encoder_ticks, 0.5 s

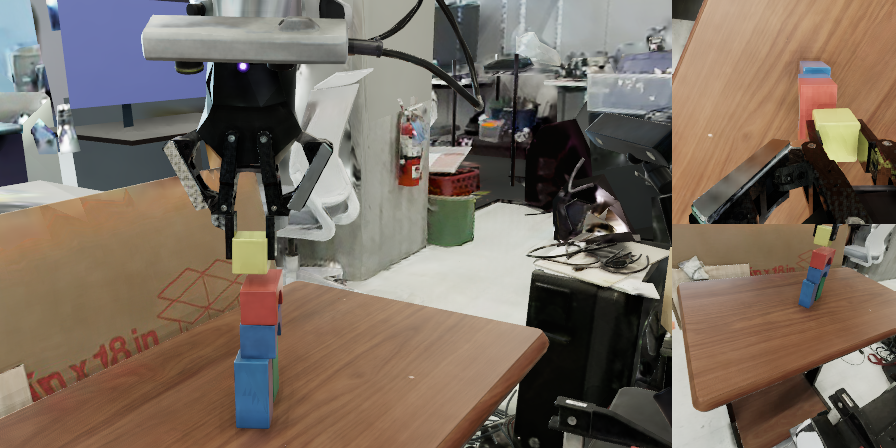R joints 5 16 -1 -119 1 136 60, 581 46 150, 0 3 -100, 84 55 1, 29. Camera 195 503 315, 54 -81 -24, -83 -55 0
2100,2233,2042,690,2065,3592,2726,29

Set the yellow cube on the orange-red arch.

2108,2224,2037,675,2041,3595,2752,0
